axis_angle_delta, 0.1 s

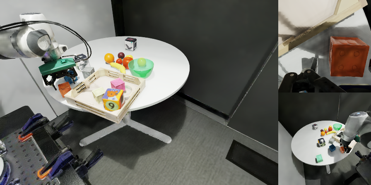R 379 255 38, 1 1 -100, -96 28 0, 84. Camera 207 -418 487, 56 51 -66, 66 -75 -2

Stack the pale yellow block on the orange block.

position: 0.5 -3.5 6.8; rotation: -0.21 0.58 0.79 1.1; gripper: 8.4
